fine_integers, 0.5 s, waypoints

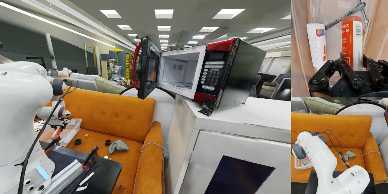R 455 531 108, -5 20 -98, -41 89 20, 45. Camera -132 -439 811, 93 17 -34, 21 -97 8
45480,53054,10845,6589,-30514,-3228,4491

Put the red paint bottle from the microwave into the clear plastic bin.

45678,53372,6930,6630,-30553,-3183,511
